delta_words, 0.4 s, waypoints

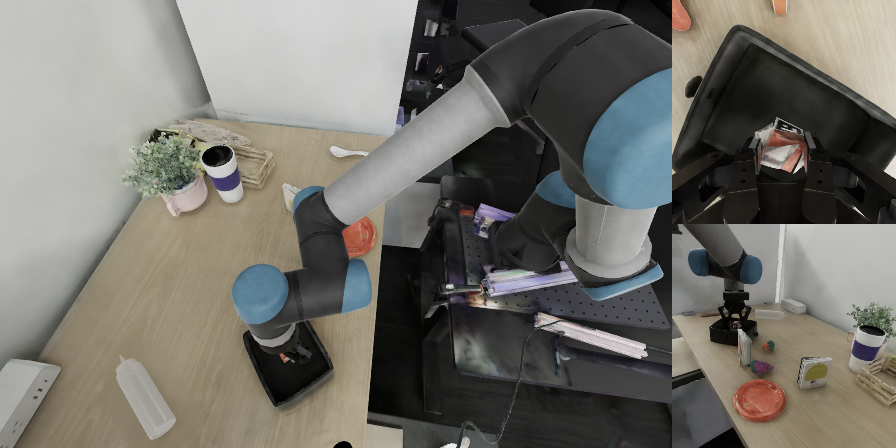R -104 702 189, 0 100 -1, 88 -1 -47, 34. Camera 766, 0 81 59, 100 0 0

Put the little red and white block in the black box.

R right 2 down 25 tipaway 0 close 34
